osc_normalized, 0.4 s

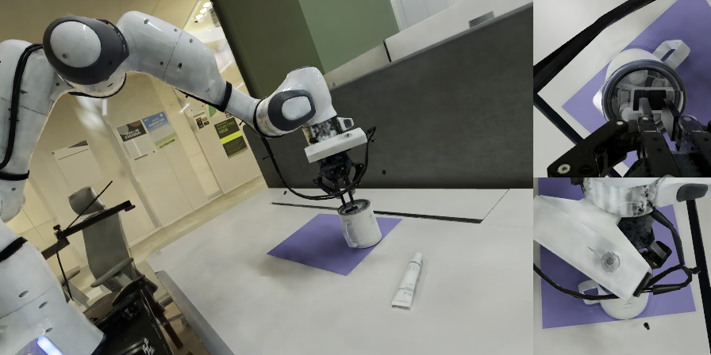R 678 -147 125, -2 1 -100, -77 64 2, 18. Camera 180 -693 407, 48 86 -19, 77 -51 -39

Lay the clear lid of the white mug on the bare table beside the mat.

[-0.003, 0.000, -0.061, -0.002, -0.002, -0.010, 0.58]
